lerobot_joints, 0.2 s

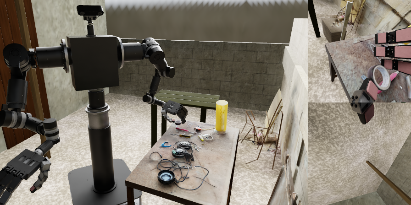R joints 122 -79 -126 -69 -63 63 65, 624 -490 145, 77 13 -62, 14 -99 -4, 117, tips -37 84 167, 68 210 227, 66 239 203, 64 257 170. L joints 116 52 145 70 96 -88 58, 78 680 52, 61 -26 -75, -44 -90 -5, 45, tips -22 -98 157, -18 -158 170, -37 -163 134, -36 -181 106. Torso joints 107. Base. Camera 1668 -320 906, -85 41 -34, 44 90 0
{"right_j1.pos": 122.2, "right_j2.pos": -79.2, "right_j3.pos": -125.8, "right_j4.pos": -69.4, "right_j5.pos": -63.2, "right_j6.pos": 63.1, "right_j7.pos": 65.1, "right_grip.pos": 100, "right_thumb_x.pos": -37.4, "right_thumb_y.pos": 84.4, "right_thumb_z.pos": 167.0, "right_index_x.pos": 68.2, "right_index_y.pos": 210.3, "right_index_z.pos": 226.9, "right_middle_x.pos": 65.9, "right_middle_y.pos": 238.7, "right_middle_z.pos": 202.6, "right_ring_x.pos": 64.4, "right_ring_y.pos": 257.3, "right_ring_z.pos": 169.9, "left_j1.pos": 116.1, "left_j2.pos": 52.2, "left_j3.pos": 145.4, "left_j4.pos": 70.3, "left_j5.pos": 96.3, "left_j6.pos": -88.4, "left_j7.pos": 58.4, "left_grip.pos": 37, "left_thumb_x.pos": -22.3, "left_thumb_y.pos": -98.0, "left_thumb_z.pos": 157.2, "left_index_x.pos": -17.7, "left_index_y.pos": -158.0, "left_index_z.pos": 169.8, "left_middle_x.pos": -37.0, "left_middle_y.pos": -162.8, "left_middle_z.pos": 133.8, "left_ring_x.pos": -35.8, "left_ring_y.pos": -180.8, "left_ring_z.pos": 106.5, "t1.pos": 107.0, "forward.pos": 0.0, "left.pos": 0.0, "turn_left.pos": 0.0}

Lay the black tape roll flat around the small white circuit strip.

{"right_j1.pos": 122.2, "right_j2.pos": -79.2, "right_j3.pos": -125.8, "right_j4.pos": -69.4, "right_j5.pos": -63.2, "right_j6.pos": 63.1, "right_j7.pos": 65.1, "right_grip.pos": 100, "right_thumb_x.pos": -37.4, "right_thumb_y.pos": 84.5, "right_thumb_z.pos": 166.8, "right_index_x.pos": 67.9, "right_index_y.pos": 210.3, "right_index_z.pos": 226.9, "right_middle_x.pos": 65.1, "right_middle_y.pos": 238.6, "right_middle_z.pos": 202.6, "right_ring_x.pos": 63.6, "right_ring_y.pos": 257.1, "right_ring_z.pos": 169.8, "left_j1.pos": 115.4, "left_j2.pos": 54.6, "left_j3.pos": 147.2, "left_j4.pos": 64.9, "left_j5.pos": 97.2, "left_j6.pos": -89.8, "left_j7.pos": 56.3, "left_grip.pos": 36, "left_thumb_x.pos": -22.2, "left_thumb_y.pos": -98.0, "left_thumb_z.pos": 157.2, "left_index_x.pos": -18.4, "left_index_y.pos": -158.0, "left_index_z.pos": 169.9, "left_middle_x.pos": -37.0, "left_middle_y.pos": -162.9, "left_middle_z.pos": 133.9, "left_ring_x.pos": -35.9, "left_ring_y.pos": -180.6, "left_ring_z.pos": 106.3, "t1.pos": 107.0, "forward.pos": 0.0, "left.pos": 0.0, "turn_left.pos": 0.0}
